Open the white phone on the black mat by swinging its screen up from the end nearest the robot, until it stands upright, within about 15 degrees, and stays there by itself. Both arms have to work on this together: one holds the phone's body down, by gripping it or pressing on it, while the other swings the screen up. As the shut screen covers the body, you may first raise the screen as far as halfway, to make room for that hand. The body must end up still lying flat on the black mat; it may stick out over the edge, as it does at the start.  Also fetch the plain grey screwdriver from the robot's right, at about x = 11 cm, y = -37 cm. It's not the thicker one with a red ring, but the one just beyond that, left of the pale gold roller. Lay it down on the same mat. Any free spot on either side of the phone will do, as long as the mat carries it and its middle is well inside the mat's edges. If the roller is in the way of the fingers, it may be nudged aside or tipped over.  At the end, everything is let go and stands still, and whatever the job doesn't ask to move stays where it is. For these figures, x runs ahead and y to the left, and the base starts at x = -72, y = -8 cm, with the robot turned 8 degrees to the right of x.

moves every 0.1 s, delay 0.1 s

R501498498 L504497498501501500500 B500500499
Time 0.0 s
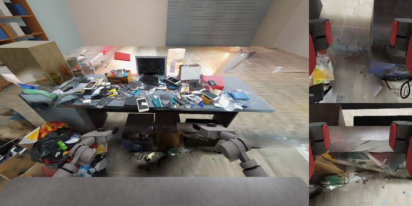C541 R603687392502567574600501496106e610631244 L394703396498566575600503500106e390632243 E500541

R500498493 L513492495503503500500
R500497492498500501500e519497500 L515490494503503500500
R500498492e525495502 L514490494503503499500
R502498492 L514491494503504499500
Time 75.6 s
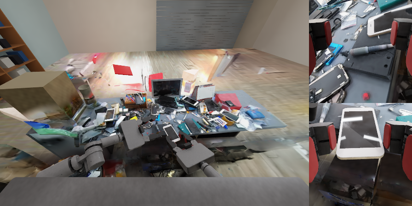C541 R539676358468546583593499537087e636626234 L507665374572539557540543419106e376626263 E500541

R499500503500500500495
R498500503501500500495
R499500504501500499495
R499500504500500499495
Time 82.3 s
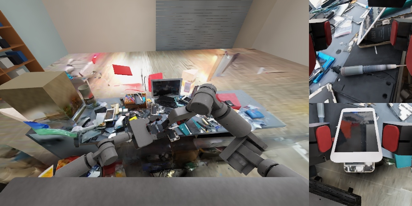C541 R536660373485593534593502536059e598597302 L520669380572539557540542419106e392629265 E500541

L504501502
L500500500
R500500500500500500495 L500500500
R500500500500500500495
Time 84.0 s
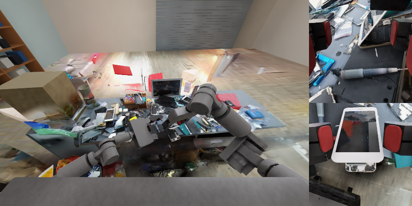C541 R536660373485593534593502536058e598597302 L521669380572539557540543419106e393629266 E500541

L501496500
L502497502
L503500502
L504500502
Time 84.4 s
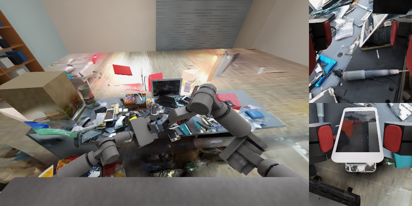C541 R536660373485593534593502536058e598597302 L521667381572539557540543419106e393629266 E500541

L503499502500501500500
L503499502
L503499502
L504500502
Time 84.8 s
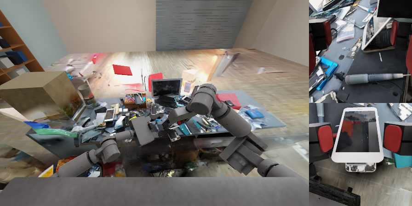C541 R536660373485593534593502536058e598597302 L522667382573539557540543419106e394628268 E500541

L504500501
L503501501499501500500
L503502502
L502501502e505501499
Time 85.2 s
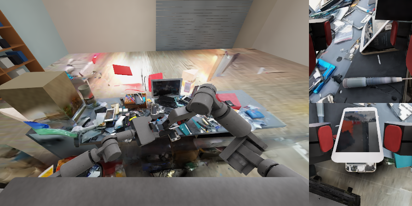C541 R536660373485593534593502536058e598597302 L524667383573540556539542418106e395627270 E500541

L501502500e506503495
L501503499
L500504500
L500504500
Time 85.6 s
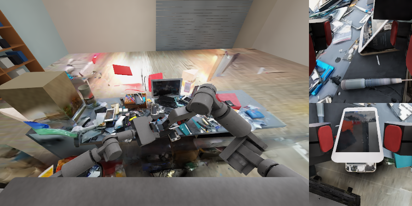C541 R536660373485593534593502536058e598597302 L525668382573540555538543418106e396628269 E500541

L500503500
L500504500
L500504500
L500504500
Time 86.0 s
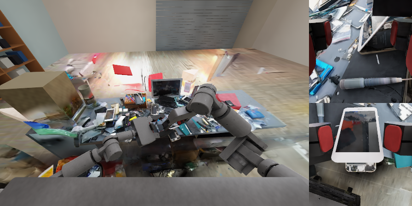C541 R536660373485593534593502536058e598597302 L525669382574539555539543418106e396628269 E500541

L500504500
L500505500
L500504500
L500500500
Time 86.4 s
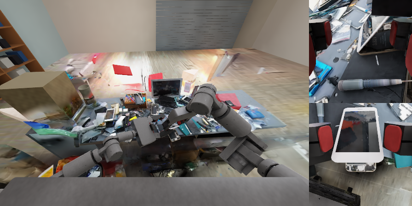C541 R536660373485593534593502536058e598597302 L525670383574538555539542418106e397628269 E500541

hold
hold
hold
L500502500
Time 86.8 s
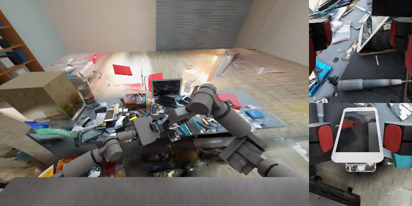C541 R536660373485593534593502536058e598597302 L525670383574539555539542418106e397628269 E500541

L500503500
L499504500
L499503500
hold
hold
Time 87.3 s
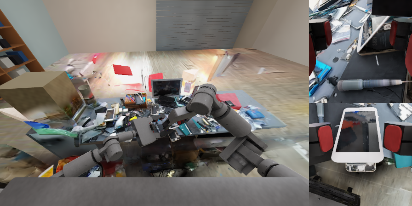C541 R536660373485593534593502536058e598597302 L526670383574538555540541418106e397628270 E500541

hold
R500497499500500500540
R500496499500500500540
R500495498499500500540
R501495498500500500520
R501494498500500500506
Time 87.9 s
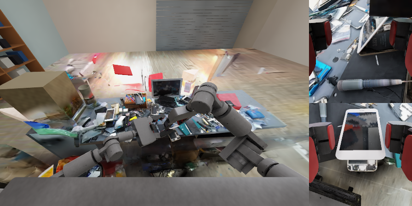C541 R535658373484593534593502536103e598596302 L526670383574538555540541418106e397628269 E500541

R502495498
R502498497503500500500
R502500496506500501500
R502502495506500501500
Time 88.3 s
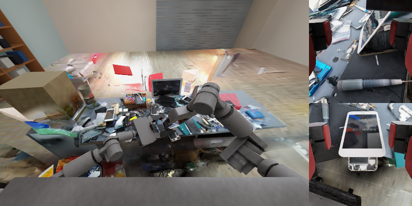C541 R535656371483592537593502537106e599597301 L526670383574538555540541418106e397628270 E500541

R503502497505501501500
R503502497505501501500
R503501497505501501500
R503501497505501501500
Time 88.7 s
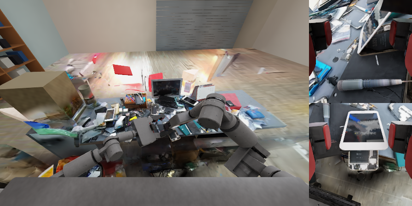C541 R535657369482589543593501537106e602603297 L526670383574538555540541418106e397628270 E500541

R502501496505501501500
R502502496506500501500
R502502496506500501500
R503501497505501501500
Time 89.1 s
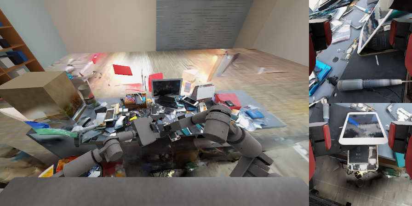C541 R536657367481584550593500536106e605610292 L526670383574538555540541418106e397628270 E500541

R503501497505501501500
R502501498
hold
hold
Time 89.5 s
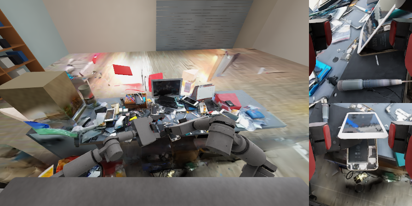C541 R537658366480581555594499535106e608613288 L526670383574538555540541418106e397628270 E500541

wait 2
R500500500500500500495
R500500500500500500495
R500500500500500500495
R500500500500500500495
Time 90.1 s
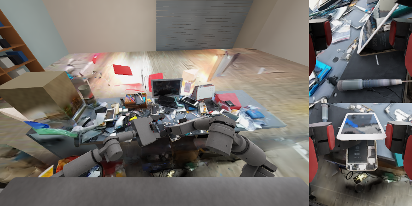C541 R537658367481581555594499535097e608613288 L526670383574538555540542418106e397628270 E500541

R500500501500500500495
R500500500500500500495
R500500500500500500495
R500500500500500500495
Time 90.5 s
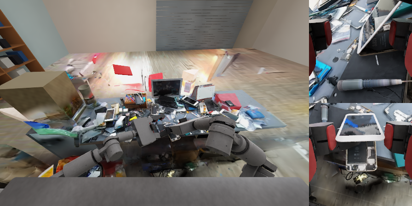C541 R537658367481581555594499535082e608613288 L526670383574538555540542418106e397628270 E500541

R500500500500500500495
R500500500500500500495
R500500500500500500495
R500500500500500500495
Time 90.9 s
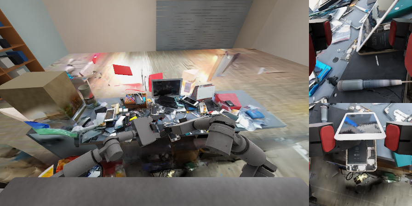C541 R537658367481581555594499534066e608613288 L526670383574538555540541418106e397628270 E500541

R500500500500500500495
R500500500500500500495
R500500500500500500495
R500500500500500500495
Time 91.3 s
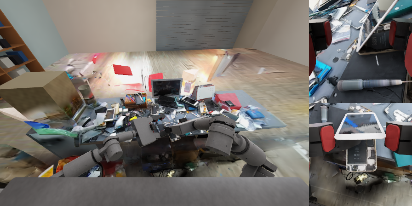C541 R537658367481581555594499534064e608613288 L526670383574538555540541418106e397628270 E500541

R500500500500500500495
R500501501500500500509
hold
R499502501
R499503502500500500495
R499503502500500500495
R499503502500500500495
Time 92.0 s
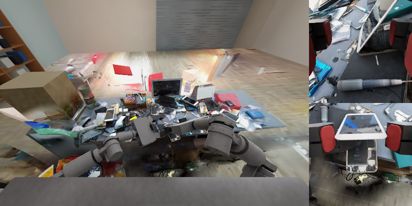C541 R537658367480581555594499534061e608613288 L526670383574538555540542418106e397628270 E500541

R499503502500500500509
R499502502
R499502502500500500495e496504496
R499504503500500500495e496505495
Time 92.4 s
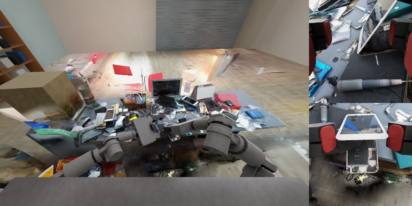C541 R536659368480581555594499534058e608613287 L526670383574538555540542418106e397628270 E500541

R500503502500499500495
R500501501500500500495
R499500501500500500495
R500500500500500500495
